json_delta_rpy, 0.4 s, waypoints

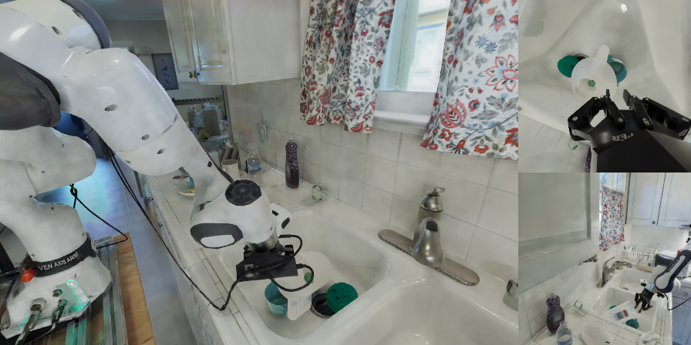R 472 -197 -8, 33 24 -91, -80 58 -14, 36. Camera 171 -684 532, 46 80 -39, 85 -52 -8

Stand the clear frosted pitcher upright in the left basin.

{"arm": {"position": {"x": 6.5, "y": 14.5, "z": 8.3}, "rotation": {"roll": 10.2, "pitch": 3.5, "yaw": -31.3}}}
